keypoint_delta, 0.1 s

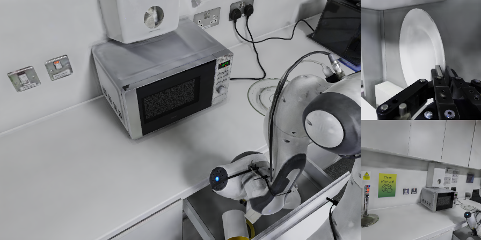R 311 997 550, 59 76 28, -63 65 -42, 8. Camera 869, 0 73 68, 100 0 0

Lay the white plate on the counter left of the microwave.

R465425482494499509507489513
